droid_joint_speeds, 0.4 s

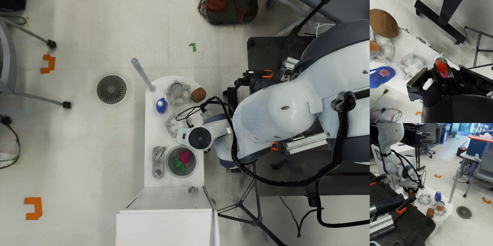R joints 13 69 -1 -102 -7 168 -17, 518 119 89, -6 -4 -100, -60 80 0, 33. Camera 581 166 1035, 0 -13 -99, -100 -3 0

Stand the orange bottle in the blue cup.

[0.00, 0.01, 0.00, 0.01, 0.00, 0.00, 0.00, 0.29]
